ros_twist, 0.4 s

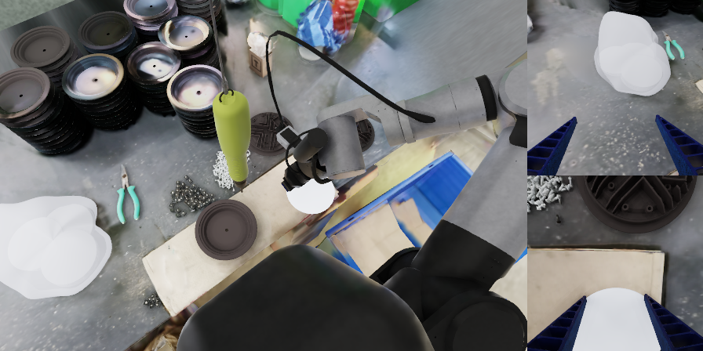R 331 -299 17, 32 1 -95, 5 -100 0, 76. L 343 416 157, 76 -31 -57, -38 -93 0, 103. Camera 120 -27 746, 33 -25 -91, -60 -80 0

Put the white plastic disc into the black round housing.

right_twist: {linear: {x: -0.040, y: 0.004, z: 0.016}, angular: {x: 0.00, y: 0.00, z: 0.00}}
right_gripper: {position: 0.076}
left_twist: {linear: {x: 0.000, y: 0.000, z: 0.000}, angular: {x: 0.00, y: 0.00, z: 0.00}}
left_gripper: {position: 0.103}
